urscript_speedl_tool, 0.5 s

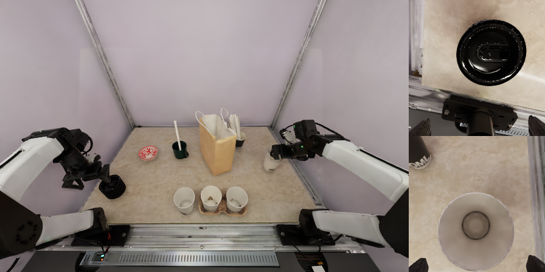R 384 499 457, -2 83 56, 100 0 4, 94. L -450 504 299, 0 100 -1, 95 1 31, 94. Camera 663, 0 64 77, 100 0 0

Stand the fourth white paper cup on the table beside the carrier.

speedl(in_tool([0.011, 0.000, 0.039, 0.00, 0.00, 0.00]), a=5) # right
rq_move(0) # right
speedl(in_tool([0.016, 0.019, 0.062, 0.01, -0.01, 0.12]), a=5) # left
rq_move(1) # left
